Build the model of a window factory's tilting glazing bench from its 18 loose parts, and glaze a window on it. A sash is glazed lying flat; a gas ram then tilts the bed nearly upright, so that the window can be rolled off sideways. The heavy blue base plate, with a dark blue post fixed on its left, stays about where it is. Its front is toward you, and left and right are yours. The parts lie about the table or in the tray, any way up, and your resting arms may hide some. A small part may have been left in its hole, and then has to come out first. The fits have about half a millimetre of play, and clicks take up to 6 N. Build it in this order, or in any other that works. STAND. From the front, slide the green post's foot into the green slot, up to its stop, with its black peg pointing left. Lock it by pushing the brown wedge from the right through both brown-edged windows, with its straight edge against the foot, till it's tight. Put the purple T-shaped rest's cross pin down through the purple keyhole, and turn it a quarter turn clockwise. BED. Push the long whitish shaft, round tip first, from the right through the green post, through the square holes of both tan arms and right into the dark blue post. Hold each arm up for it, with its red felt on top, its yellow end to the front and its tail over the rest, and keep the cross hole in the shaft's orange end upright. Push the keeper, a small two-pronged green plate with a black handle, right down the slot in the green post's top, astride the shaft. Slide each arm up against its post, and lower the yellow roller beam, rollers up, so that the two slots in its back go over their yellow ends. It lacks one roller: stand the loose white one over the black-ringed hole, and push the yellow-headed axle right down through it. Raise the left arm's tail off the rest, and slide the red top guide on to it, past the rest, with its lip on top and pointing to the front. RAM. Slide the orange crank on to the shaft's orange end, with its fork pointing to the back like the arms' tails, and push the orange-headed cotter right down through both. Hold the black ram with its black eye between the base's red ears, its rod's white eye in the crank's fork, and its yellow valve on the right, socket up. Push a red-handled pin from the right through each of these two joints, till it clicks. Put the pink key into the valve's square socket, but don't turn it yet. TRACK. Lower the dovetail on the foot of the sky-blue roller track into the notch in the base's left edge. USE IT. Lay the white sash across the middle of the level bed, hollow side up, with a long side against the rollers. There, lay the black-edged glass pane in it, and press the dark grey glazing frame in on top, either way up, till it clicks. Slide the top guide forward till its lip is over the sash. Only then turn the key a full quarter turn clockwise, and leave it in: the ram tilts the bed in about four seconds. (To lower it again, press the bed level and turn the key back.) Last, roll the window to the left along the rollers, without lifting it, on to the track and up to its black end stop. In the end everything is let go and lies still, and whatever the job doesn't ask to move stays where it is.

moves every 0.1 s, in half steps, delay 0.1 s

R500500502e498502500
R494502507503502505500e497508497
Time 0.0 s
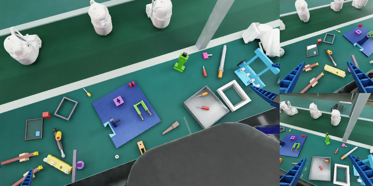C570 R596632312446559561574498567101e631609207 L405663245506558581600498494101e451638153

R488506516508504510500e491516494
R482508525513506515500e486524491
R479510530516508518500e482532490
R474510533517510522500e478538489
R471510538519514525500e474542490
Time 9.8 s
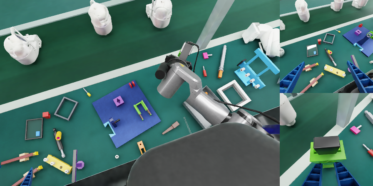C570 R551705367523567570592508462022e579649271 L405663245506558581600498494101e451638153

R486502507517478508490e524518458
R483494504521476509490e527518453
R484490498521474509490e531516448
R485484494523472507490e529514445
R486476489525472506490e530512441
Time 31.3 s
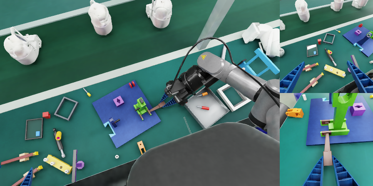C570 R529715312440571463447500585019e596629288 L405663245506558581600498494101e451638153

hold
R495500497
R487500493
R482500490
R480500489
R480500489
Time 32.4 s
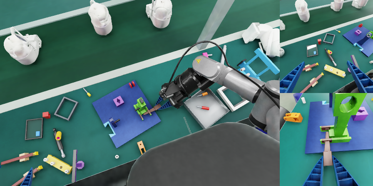C570 R523715309440571463448500585019e596630288 L405663245506558581600498494101e451638153

R487500493
R487500493
R487500493
R489500493
R489500493
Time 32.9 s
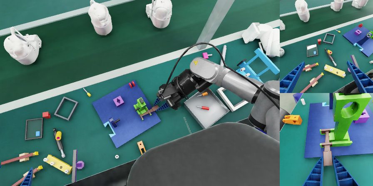C570 R521715308440571463448500585019e596630288 L405663245506558581600498494101e451638153

R491500494
R491500496
R491500496
R491500496
R493500496
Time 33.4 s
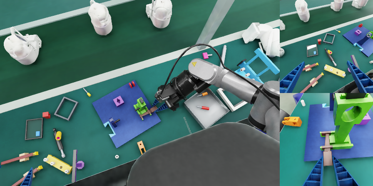C570 R519715307440571463448500585019e596630288 L405663245506558581600498494101e451638153

R491500496
R491500496
R491500496
R493500496
R491500496
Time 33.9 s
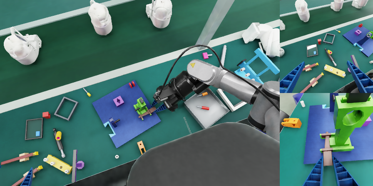C570 R518715306440571463448500585019e596631287 L405663245506558581600498494101e451638153

R491500496
R491500496
R493500496
R493500496
R493500496
R493500496
R493500496
R493500496
R493500496
R493500496
R493500496
R493500496
R493500496
R493500496
R493500496
R496500499500500500514
R500500500500500500507
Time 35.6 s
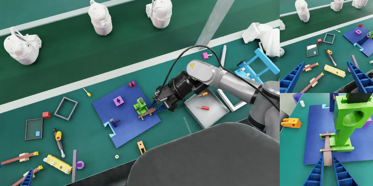C570 R518715306440571463448500585020e596631287 L405663245506558581600498494101e451638153

R500500500500500500505
hold
R511492507
R518484510
R521478515
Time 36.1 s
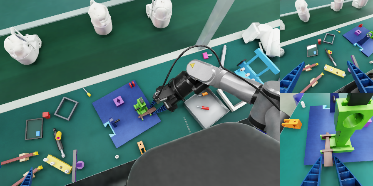C570 R518714306440571463448500585026e596630288 L405663245506558581600498494101e451638153

R519480515
R512488511
R505494505
hold
R503498503
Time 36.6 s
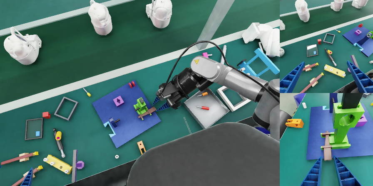C570 R521711307440571463448500585026e598628288 L405663245506558581600498494101e451638153

R503500503
R503500503
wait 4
R497484503497500503500e499496504
R485440511491500512500e501482513
R472388524487502522500e503466521
R466358531485500527500e504458526
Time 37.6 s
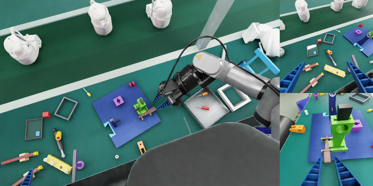C570 R519702308436565460448502585026e599626289 L405663245506558581600498494101e451638153

R471360528487498530500e503460523
R481402520493498521500e503470515
R493460511500500508500e503486507
R498492501
hold
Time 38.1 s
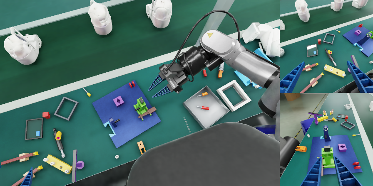C570 R514679313426550455447499585026e599619293 L405663245506558581600498494101e451638153

hold
hold
R491508494498500500508
R484512490498498501508
R478516487498498501506
R478516489
